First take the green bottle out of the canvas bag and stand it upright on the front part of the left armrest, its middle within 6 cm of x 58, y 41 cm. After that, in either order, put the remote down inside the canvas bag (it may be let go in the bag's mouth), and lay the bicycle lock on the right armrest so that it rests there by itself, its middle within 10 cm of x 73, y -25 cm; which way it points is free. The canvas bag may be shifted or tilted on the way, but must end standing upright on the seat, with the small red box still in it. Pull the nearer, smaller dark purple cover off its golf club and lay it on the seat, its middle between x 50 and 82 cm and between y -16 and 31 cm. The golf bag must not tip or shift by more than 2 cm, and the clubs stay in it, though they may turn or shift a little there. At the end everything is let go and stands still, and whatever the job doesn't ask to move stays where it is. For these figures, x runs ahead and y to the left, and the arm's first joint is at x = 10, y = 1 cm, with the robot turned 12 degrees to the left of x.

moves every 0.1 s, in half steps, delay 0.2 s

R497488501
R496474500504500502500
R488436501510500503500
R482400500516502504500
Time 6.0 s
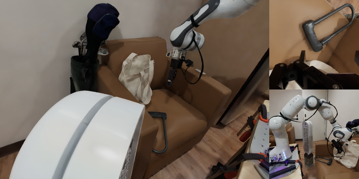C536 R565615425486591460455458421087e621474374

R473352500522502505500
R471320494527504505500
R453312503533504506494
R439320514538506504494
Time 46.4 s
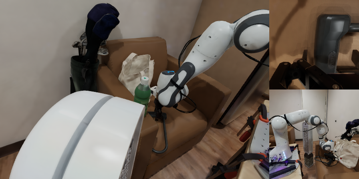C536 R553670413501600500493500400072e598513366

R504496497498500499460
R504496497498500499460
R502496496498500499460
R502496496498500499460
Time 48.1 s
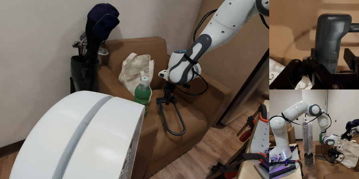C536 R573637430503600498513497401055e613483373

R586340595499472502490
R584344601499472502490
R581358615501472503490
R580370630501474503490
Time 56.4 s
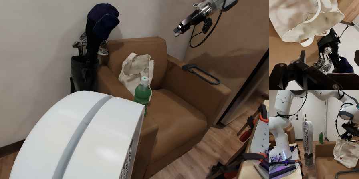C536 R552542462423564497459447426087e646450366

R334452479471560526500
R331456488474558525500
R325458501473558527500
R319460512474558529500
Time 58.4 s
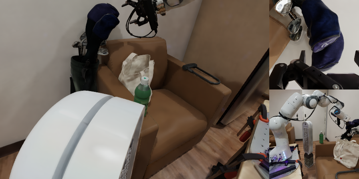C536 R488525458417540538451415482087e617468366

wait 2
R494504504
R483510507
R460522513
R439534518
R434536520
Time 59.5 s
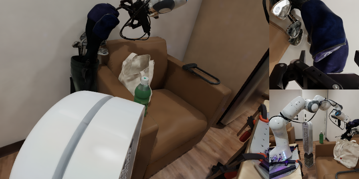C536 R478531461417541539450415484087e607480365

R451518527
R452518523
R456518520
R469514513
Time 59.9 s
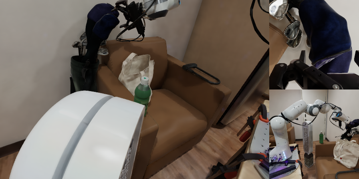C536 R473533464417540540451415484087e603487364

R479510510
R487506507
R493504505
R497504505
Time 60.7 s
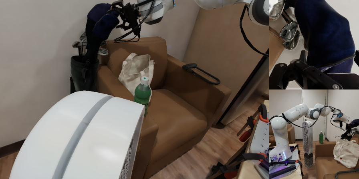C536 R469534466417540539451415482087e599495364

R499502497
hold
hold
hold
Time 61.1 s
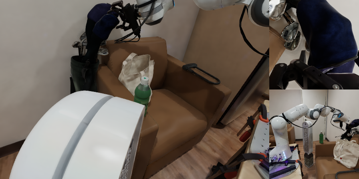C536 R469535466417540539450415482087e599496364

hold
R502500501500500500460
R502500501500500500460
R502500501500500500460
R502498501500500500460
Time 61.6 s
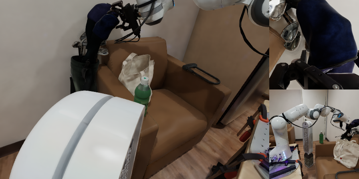C536 R469535466417540539450415482082e599496364

R502498501500500500460
R502498501500500500460
hold
hold
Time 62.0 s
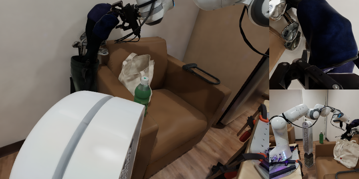C536 R469535466417540539450415482082e599495364

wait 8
R503490495
R505482489
R509468482
R514458476
R518452469
R522448466
R525446463
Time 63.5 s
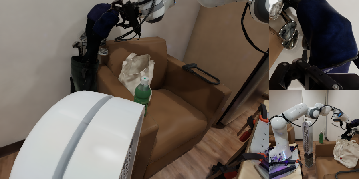C536 R470530465417540539451415482081e601490363

R528448463
R530462459
R531476457
R526488466
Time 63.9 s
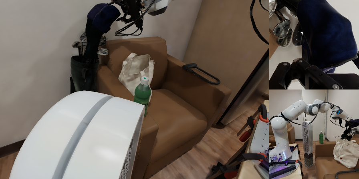C536 R471523462417539539451414482080e603483362

R520490474
R515492483
R513494488
R511494492
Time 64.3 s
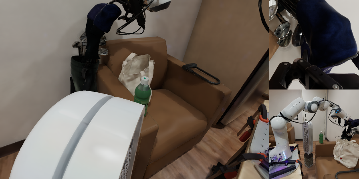C536 R473522459417540538451415482080e605478361

R509494491
R506494492
R505494494
R504500497
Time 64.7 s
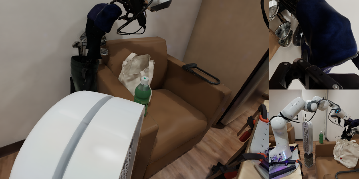C536 R474521458417540539451415482080e605476361

R504506500
R503508504
R500508504
R498504504
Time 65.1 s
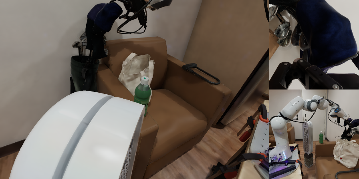C536 R475521457417541538450415482080e606475360

R496500503
R496500503
R496500503
R496500503
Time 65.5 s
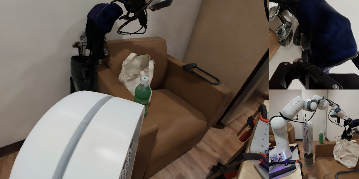C536 R475522457417541539450415482080e606475360

R496500503
R503494490
R510490480
R521476463
R533464447
R543440437
R550422431
R558414435496500498490
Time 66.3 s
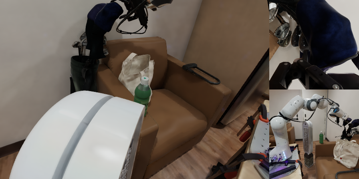C536 R477516452417539539452414482080e610469359

R566414439495502497490
R585440469480508499490
R602468498469516500490
R628498535453526501490
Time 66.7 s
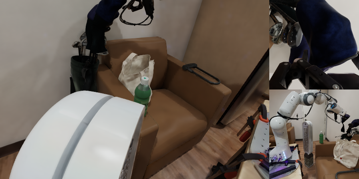C536 R483503446417538540453413485080e616458354

R643516559443532502490
R654526569433538504490
R655526570430540505490
R656526563428540506490
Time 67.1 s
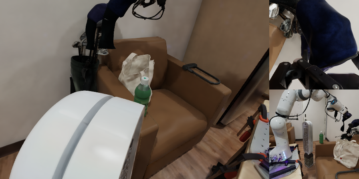C536 R500503455422545543454412510080e623452351

R657528557427542508490
R656538545427542508490
R657548535427544508490
R657566517427542508490
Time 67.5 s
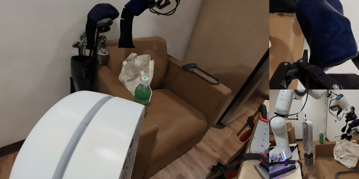C536 R522507468428556541464419547080e629447351

R659580504427542508490
R658596481429540507490
R655608464432538506490
R643618443439536505490
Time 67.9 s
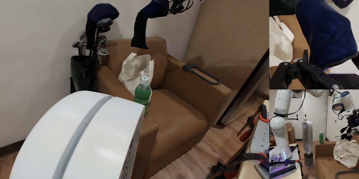C536 R545518474433566536481439577080e635445351

R634622426443534507490
R627622418446532509490
R622622414448532510490
R618624416450532510490
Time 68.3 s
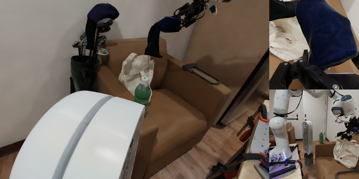C536 R569541467438574527497464593080e641443351

R613626418452530511490
R599634424454528511490
R588640432460526509490
R566656444467520508490
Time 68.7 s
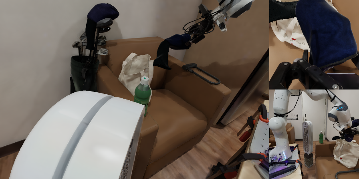C536 R586561456439577519513486598080e643443353

R550670454472516506490
R530684463478512504490
R514692471482510504490
R500696478485508504490
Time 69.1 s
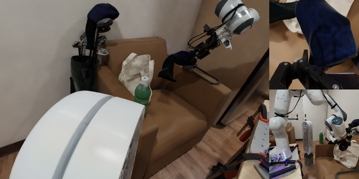C536 R595585447439578514522499598079e640449361

R489696486489506504490
R477696488491504504490
R465696489494504504490
R452692485496504504490
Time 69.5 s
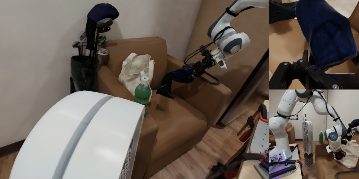C536 R595609441439579512524504597079e634461372

R442686482
R445662485
R451640491
R466608501
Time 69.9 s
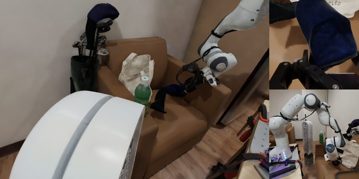C536 R588637434438578510525507597079e627480382

R476584508
R483564512
R487552513
R489536512
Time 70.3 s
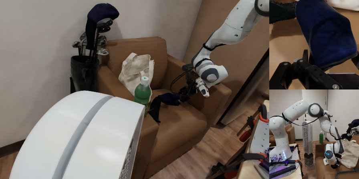C536 R584649433438577510525508597079e624491385

R493526510
R495516509
R498512508
R499510506
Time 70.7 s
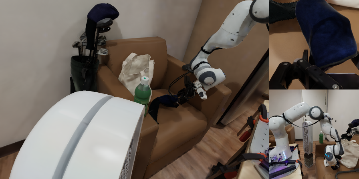C536 R583652434437577511525507597079e623495386

R499510506
R500510504
R499508502
R500506500
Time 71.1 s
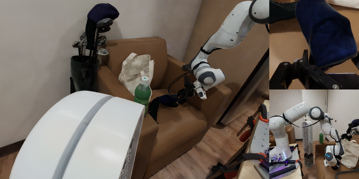C536 R583653434438577511526507596079e623496386

hold
hold
hold
hold
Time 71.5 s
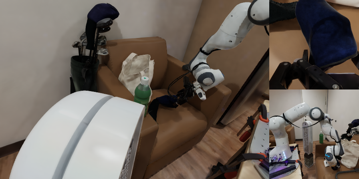C536 R583653434438578511526507596079e623497386

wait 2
R502506501
R500514500
R500514500
R500512500
R500508500500498500514
R499504502500498500508
R497502501500500500508
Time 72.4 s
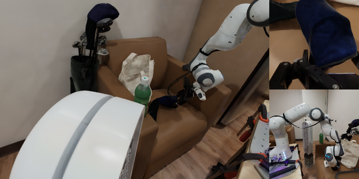C536 R583655434438578511526507596079e623497386

hold
hold
hold
R506492496
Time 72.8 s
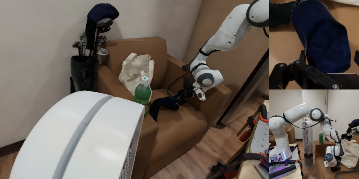C536 R583655435438578511526506596088e622498386

R513480497
R528452494
R541424489
R550394485
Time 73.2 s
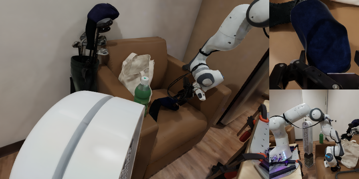C536 R585654435439578512526506596088e623495386

R555370481
R550342476
R548326471497496505500
R541326467496496504500
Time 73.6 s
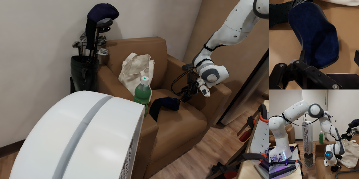C536 R591644436440579513527504596088e625486384

R534332463495498506500
R526366462493498505500
R522398462494498504500
R516434463494498504500
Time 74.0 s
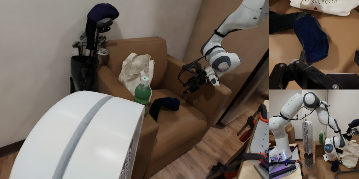C536 R595622437439578514527504596088e631470378

R512460468495498502500
R510476471495498502500
R510482476495498502500
R508484479
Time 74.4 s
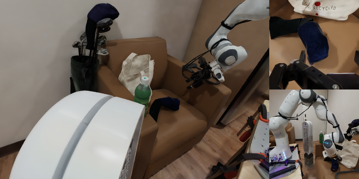C536 R596617435439578513527504596088e633464375

R506482483
R505480487
R503482490
R499486493
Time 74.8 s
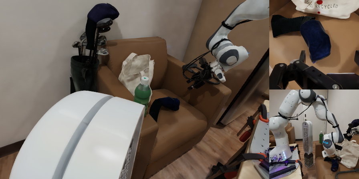C536 R597617433439579512526506596088e634463375

R496494496
R495500497
R496504500
R497506501
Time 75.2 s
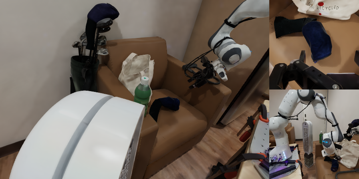C536 R597614432438578511526507596088e635461374

R499506502
R501506503
R501506503
R501506503
R501506503
R501506503
R501506503
R501506503
R500506504
R500504504
R499502506
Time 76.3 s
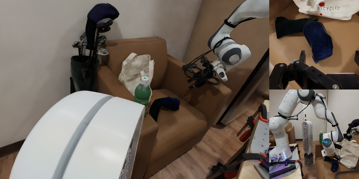C536 R597615432438578511526507596088e635461374

R500502504
R500500504
hold
hold
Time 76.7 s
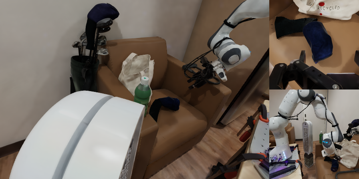C536 R597615432438578511526507596088e635462374

hold
hold
hold
hold
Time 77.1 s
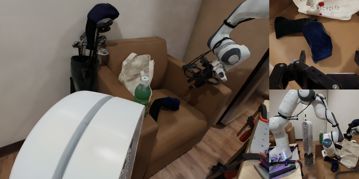C536 R597615432438578511526507596088e635462374

done
